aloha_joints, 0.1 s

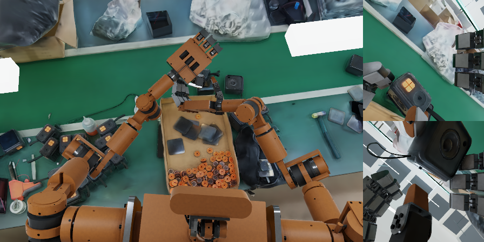R joints 147 -94 -125 -62 -115 -68 25, 650 -7 197, 95 -16 25, -9 -95 -29, 65, tips -129 -42 141, -181 -131 127, -144 -150 129, -117 -174 118. L joints -126 -88 -54 73 -125 -10 -56, 656 12 282, 28 10 -96, 96 6 28, 78, tips -135 52 134, -172 141 127, -146 168 126, -120 193 114. Camera -46 55 1355, 39 2 -92, 6 -100 1
[-2.192, -1.535, -0.938, 1.278, -2.183, -0.174, -0.974, 0.65, -0.135, 0.052, 0.134, -0.172, 0.141, 0.127, -0.146, 0.168, 0.126, -0.120, 0.193, 0.114, 2.570, -1.636, -2.182, -1.079, -2.007, -1.185, 0.428, 0.57, -0.129, -0.042, 0.141, -0.181, -0.131, 0.127, -0.144, -0.150, 0.129, -0.117, -0.174, 0.118]

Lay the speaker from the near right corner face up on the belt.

[-2.068, -1.494, -1.067, 1.389, -2.175, -0.312, -1.013, 0.64, -0.135, 0.052, 0.134, -0.171, 0.141, 0.127, -0.145, 0.167, 0.126, -0.120, 0.194, 0.114, 2.570, -1.636, -2.182, -1.079, -2.007, -1.185, 0.428, 0.56, -0.129, -0.042, 0.141, -0.181, -0.131, 0.127, -0.144, -0.150, 0.129, -0.117, -0.173, 0.118]
